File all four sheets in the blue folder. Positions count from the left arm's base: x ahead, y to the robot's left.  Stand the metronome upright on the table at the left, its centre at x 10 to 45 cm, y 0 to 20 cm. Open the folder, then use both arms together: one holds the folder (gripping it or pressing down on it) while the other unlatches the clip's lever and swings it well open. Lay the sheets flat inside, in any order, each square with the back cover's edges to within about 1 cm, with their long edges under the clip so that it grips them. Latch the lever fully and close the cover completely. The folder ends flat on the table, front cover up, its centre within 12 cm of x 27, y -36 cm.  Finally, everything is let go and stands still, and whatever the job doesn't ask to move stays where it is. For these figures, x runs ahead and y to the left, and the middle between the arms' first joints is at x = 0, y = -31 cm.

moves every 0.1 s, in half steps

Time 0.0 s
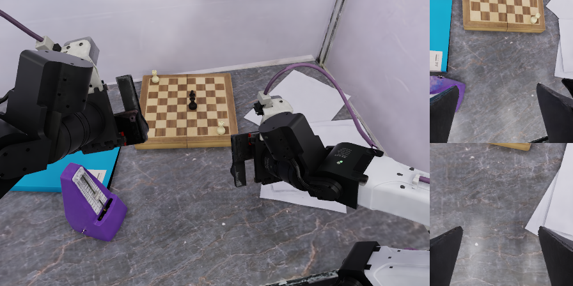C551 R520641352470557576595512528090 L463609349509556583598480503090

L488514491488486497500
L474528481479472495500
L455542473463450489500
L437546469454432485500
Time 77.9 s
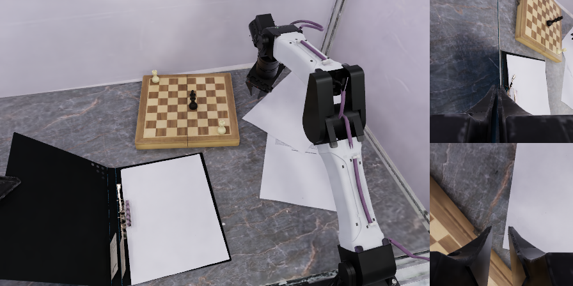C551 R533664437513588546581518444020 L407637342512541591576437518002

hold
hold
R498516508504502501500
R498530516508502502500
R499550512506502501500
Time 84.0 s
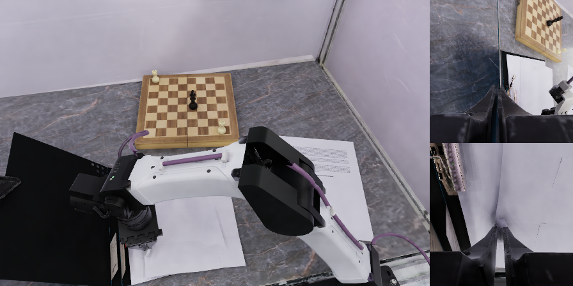C551 R462673321498596529598496521009 L407637342512541591576437518002

R492490498
R498496500
hold
hold
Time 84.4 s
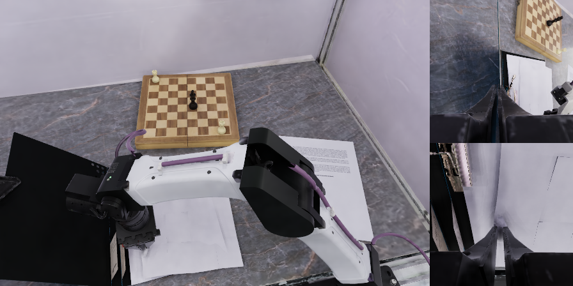C551 R462672321498595530598495521009 L407637342512541591576437518002

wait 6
R495502503500492500493
R490504506500484500493
R486506505500484500493
R483506504498484500493
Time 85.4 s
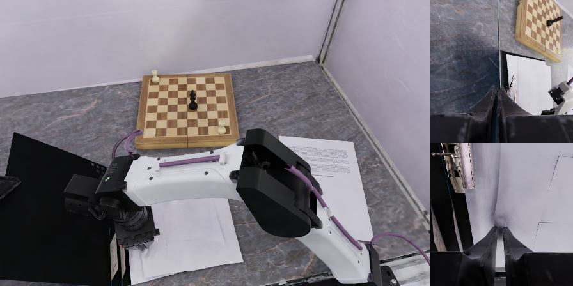C551 R461673321498595530597494525009 L407637342512541591576437518002

R471504499498488500493
R464504496498492500493
R463506491
R468510486498494500493
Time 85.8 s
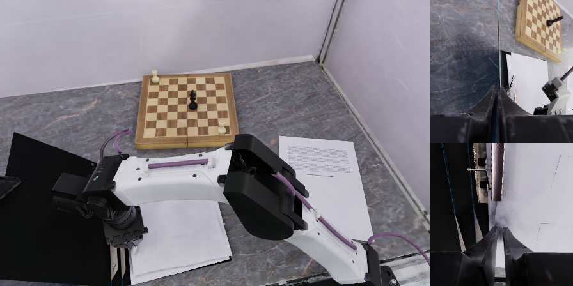C551 R454674322496595530596496527009 L407637342512541591576437518002

R485508486
R496504489
R502500492
R501498494
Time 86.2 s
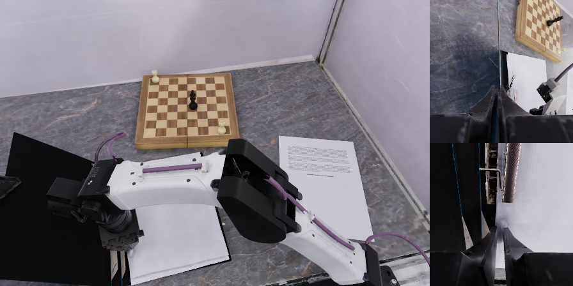C551 R453675321496595530596496528009 L407637342512541591576437518002

R501498494
R501498494
R501498494
R499498494
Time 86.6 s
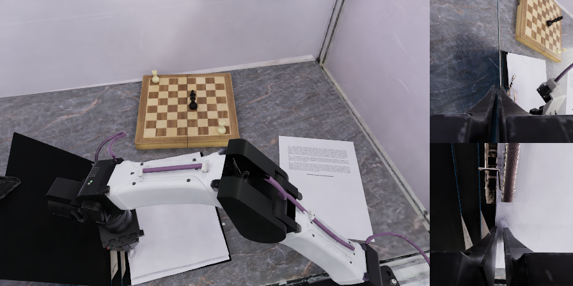C551 R453675321496595530596495528009 L407637342512541591576437518002

R499498494
R499498496
hold
hold
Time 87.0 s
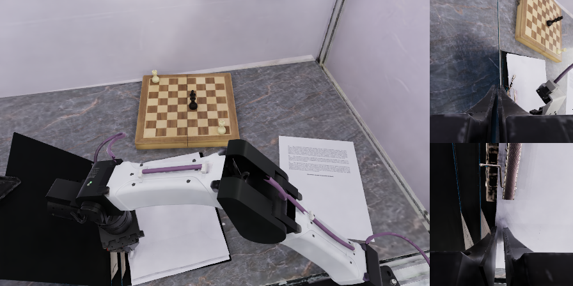C551 R453675320496595529596495529009 L407637342512541591576437518002

hold
hold
hold
hold
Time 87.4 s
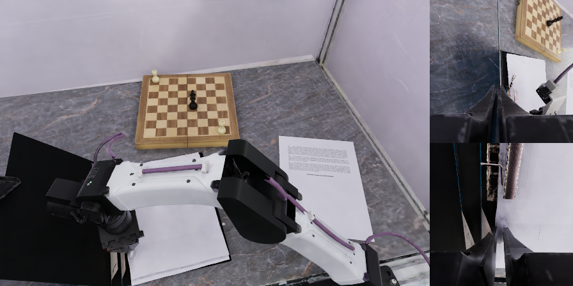C551 R453675320496596529596495529009 L407637342512541591576437518002

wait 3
R500500498500506500493
R501500496500510500493
R499500498500510500493
R499502498500506500493
R500504498500504500514
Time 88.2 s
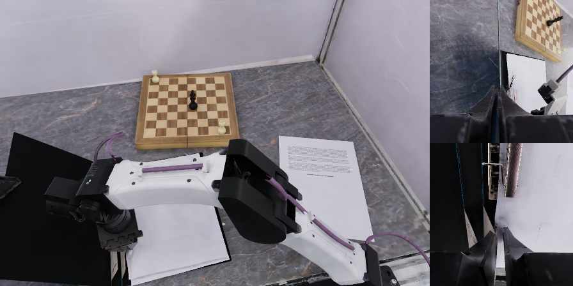C551 R452674320495596529596496527009 L407637342512541591576437518002

R503506497500504498513
R503508497500504498512
R503508497
R502508499
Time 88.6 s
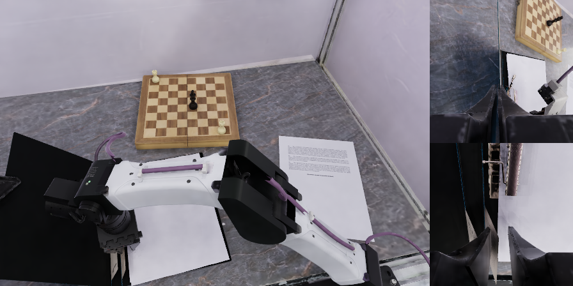C551 R452674319496596529596497526020 L407637342512541591576437518002

R504506501
R503506503
R514488501499500494500
R525470500498500489500
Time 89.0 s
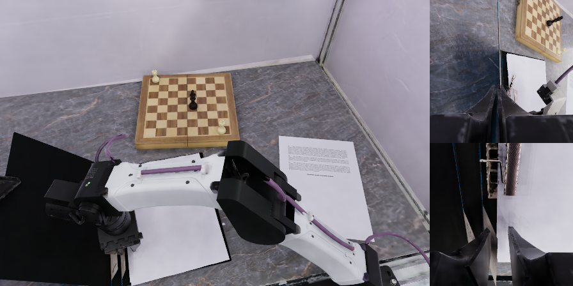C551 R453674319497596529597495526020 L407637342512541591576437518002

R518440502499500494500
R505414505502500500500
R512422517502502509500
R528438529503506515500
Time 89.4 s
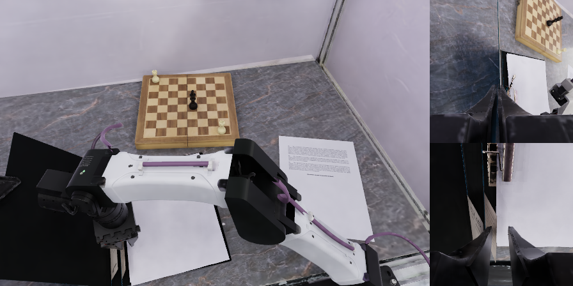C551 R454667319498596529596494526020 L407637342512541591576437518002

R582458544504510511500
R615454562505514515500
R636448577506518520500
R643450583506520520500
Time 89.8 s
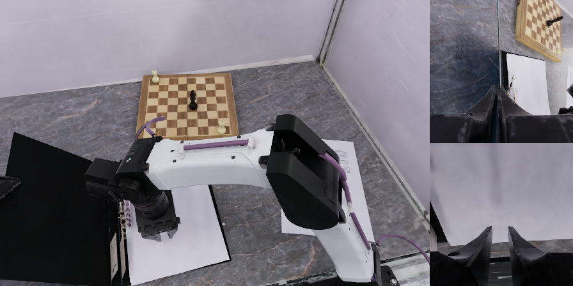C551 R476666325504596528598490517020 L407637342512541591576437518002

R644464577506516518500
R648478572505514514500
R651492566504510511500
R654496563504508511500
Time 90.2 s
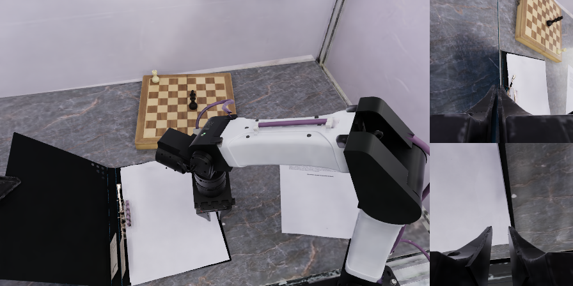C551 R503664336507596528599491505021 L407637342512541591576437518002

R654500561506508512500
R653504558506506512500
R645510555506508510500
R638514551504508507500
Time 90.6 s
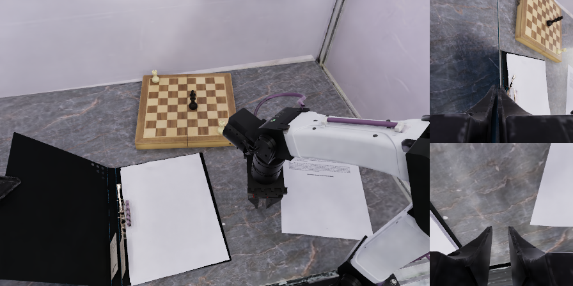C551 R529665344509596527599493493021 L407637342512541591576437518002

R602512536504508507500
R572508525504508507500
R532502514506500508500
R510498511506496508500
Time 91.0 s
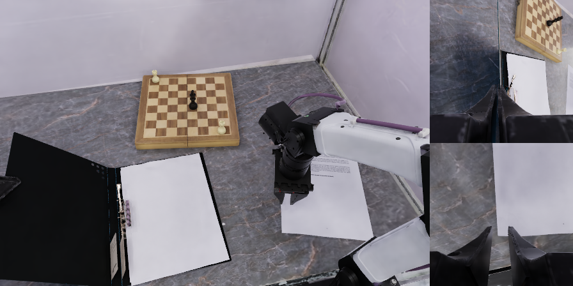C551 R542667347511596525599492486021 L407637342512541591576437518002

R500498508506494508500
R498498508506496508500
R498498508507498506500
R501498506507498506500
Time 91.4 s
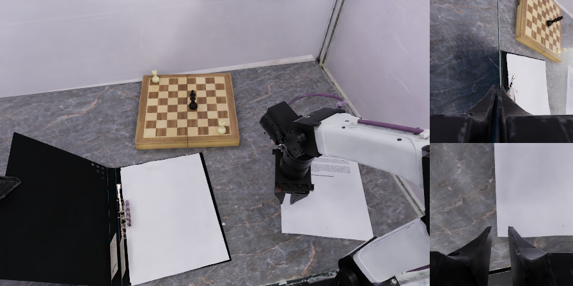C551 R542667347509596526599494488021 L407637342512541591576437518002

R501496506505498505500
R499496506
R497498503
hold
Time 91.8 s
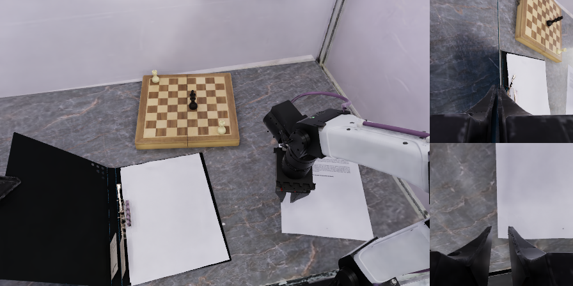C551 R542666348507596528599496488021 L407637342512541591576437518002

hold
hold
hold
R495518511504500501500
R491536522507500504500
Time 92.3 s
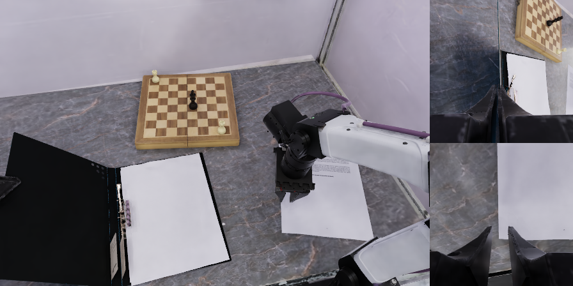C551 R541667349506595529599497488021 L407637342512541591576437518002

R491552521505500503500
R496560518
R500554510500502500500
R503544505498502500500
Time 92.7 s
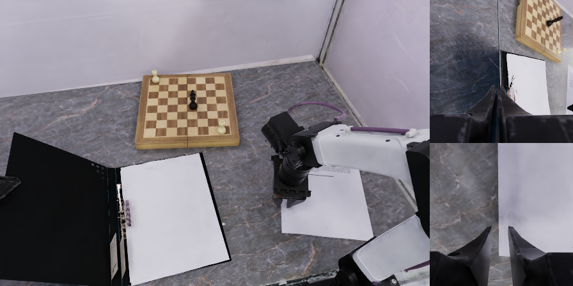C551 R541675349506595529599497489021 L407637342512541591576437518002

R501528502
R502516500499502498500
R502510500
R502508500
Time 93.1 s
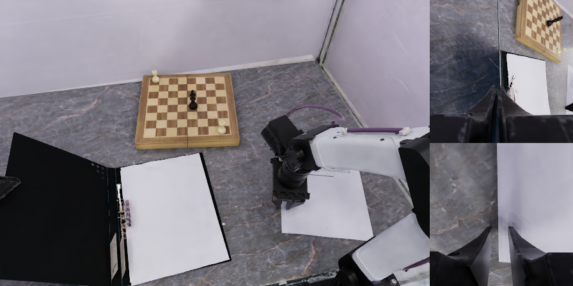C551 R541677349506595529599497488021 L407637342512541591576437518002

R502508500
R504508501
R504506499497502497480
R504506499497502497480
R500504500498502500487
